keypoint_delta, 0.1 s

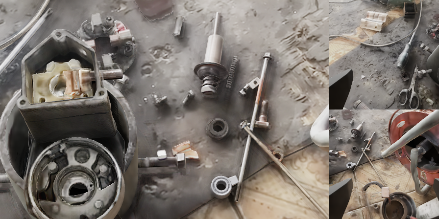R 194 736 148, -5 71 70, 99 -7 14, 81. L -320 735 197, 12 66 74, 99 -1 -16, 85. Camera 1005, 0 94 34, 100 0 0

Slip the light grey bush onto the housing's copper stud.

R490500509498505489486503501 L500500500504500499496500501
